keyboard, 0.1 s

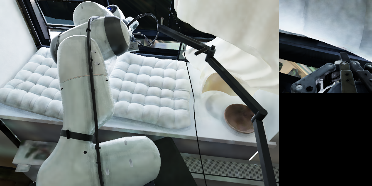R -27 793 973, 30 91 30, -95 28 11, 0. Camera 849, 0 77 64, 100 0 0

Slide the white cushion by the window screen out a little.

> w1 x1
